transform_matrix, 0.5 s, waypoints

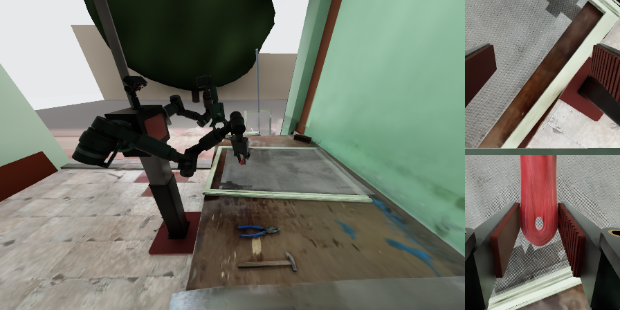R 603 -125 193, 15 36 -92, 90 -44 -2, 32. L 457 9 331, 16 -25 -96, -84 -54 0, 78. Camera 521 -876 674, 1 87 -50, 100 -2 0
right matrix: 0.414 0.897 0.155 0.603 0.822 -0.442 0.359 -0.125 0.391 -0.021 -0.920 0.193; gripper: 0.032
left matrix: 0.516 -0.842 0.157 0.457 -0.806 -0.539 -0.245 0.009 0.291 0.000 -0.957 0.331; gripper: 0.078

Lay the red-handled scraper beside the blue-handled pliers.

right matrix: 0.956 0.123 0.265 0.598 0.114 -0.992 0.052 -0.340 0.269 -0.020 -0.963 0.081; gripper: 0.016
left matrix: 0.500 -0.853 0.151 0.456 -0.815 -0.522 -0.251 0.007 0.293 0.002 -0.956 0.330; gripper: 0.080
